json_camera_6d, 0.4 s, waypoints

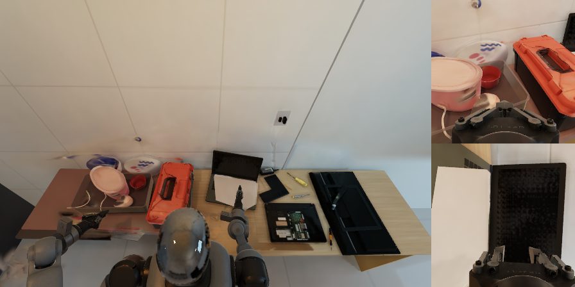R 148 285 1234, 15 -49 86, 8 -86 -50, 41. L -551 346 1013, 27 -18 95, 93 29 -21, 0. Camera 1269, 3 -67 -74
{"right": {"position": [0.148, 0.285, 1.234], "rotation": [-0.985, -0.147, 0.090, 0.082, -0.861, -0.502], "gripper": 0.041}, "left": {"position": [-0.551, 0.346, 1.013], "rotation": [0.240, -0.940, -0.243, 0.932, 0.293, -0.212], "gripper": 0.000}}

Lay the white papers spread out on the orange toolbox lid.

{"right": {"position": [0.186, 0.445, 1.251], "rotation": [-0.986, -0.145, 0.086, 0.115, -0.952, -0.285], "gripper": 0.040}, "left": {"position": [-0.551, 0.346, 1.013], "rotation": [0.240, -0.940, -0.244, 0.932, 0.294, -0.213], "gripper": 0.000}}
